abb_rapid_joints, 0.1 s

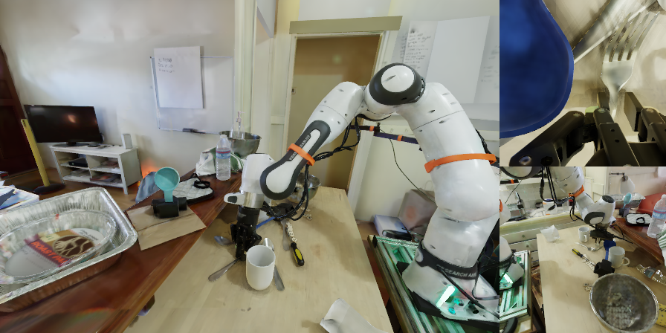R joints -40 37 43 -122 -5 152 -58, 582 94 17, 3 37 -93, -85 49 17, 23. Camera 419 598 529, 26 -90 -34, -96 -29 4
MoveAbsJ [-39.9,37.0,42.8,-121.7,-4.9,152.0,-58.3], vmax, fine, tool0;
g_MoveTo 23.4;

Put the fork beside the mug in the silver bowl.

MoveAbsJ [-39.9,37.1,42.7,-121.7,-4.9,152.1,-58.3], vmax, fine, tool0;
g_MoveTo 0.0;
